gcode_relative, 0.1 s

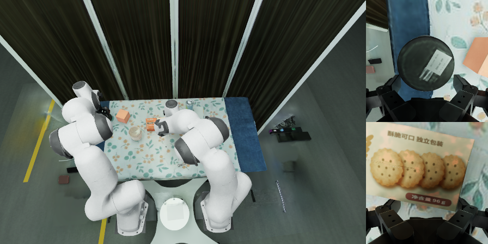R 491 6 23, 0 0 -100, 24 -97 0, 85. L 576 501 89, 0 -1 -100, 0 -100 1, 85. Camera -106 -23 1238, 47 -3 -88, -3 -100 2

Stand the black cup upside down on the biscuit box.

T2 G91 G1 X3.0 Y0.3 Z0.1
